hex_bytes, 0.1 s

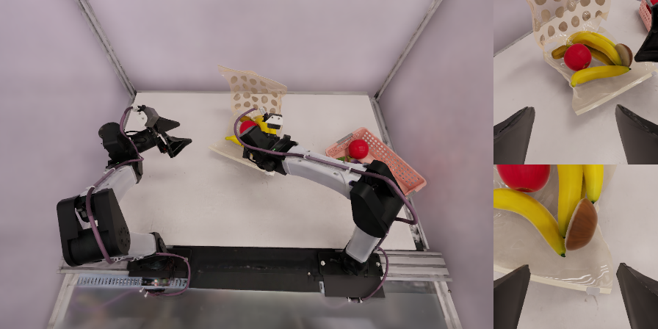R 58 720 469, 8 63 77, 99 6 -16, 86. L -215 622 487, 81 1 58, 58 -1 -81, 80. Camera 838, 0 87 50, 100 1 0

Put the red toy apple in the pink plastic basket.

7DA7BA8597C1807820000800800800800800800138
